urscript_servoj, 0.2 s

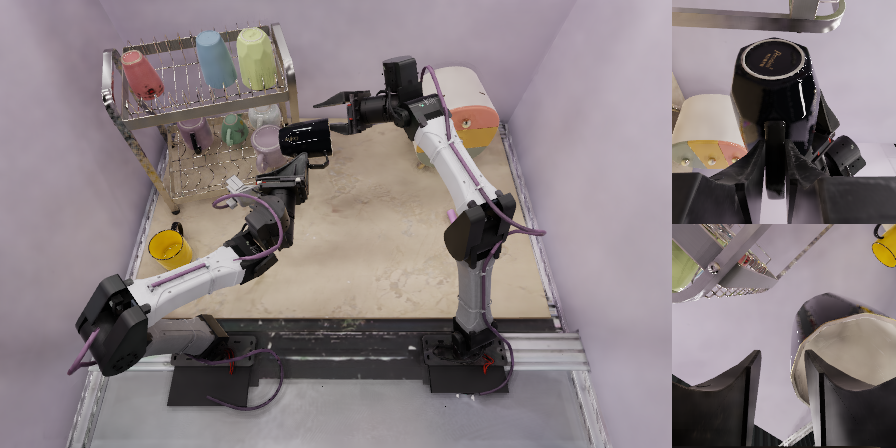R joints 23 120 128 -41 -46 104, 433 40 360, 25 89 -38, -69 -11 -72, 36. L joints -47 70 42 32 -47 -91, 339 85 322, 100 0 3, -3 6 100, 15. Camera -169 15 954, 49 -1 -87, 0 -100 1
servoj([0.4062, 2.0867, 2.2365, -0.7135, -0.8032, 1.8222]) # right
rq_move(152) # right
servoj([-0.8228, 1.2286, 0.7391, 0.5568, -0.8287, -1.5806]) # left
rq_move(212) # left

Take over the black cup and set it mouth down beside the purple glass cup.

servoj([0.3049, 2.0159, 2.1707, -0.8477, -0.8767, 1.6958]) # right
servoj([-0.7359, 1.1383, 0.6726, 0.5150, -0.7121, -1.4726]) # left
rq_move(255) # left
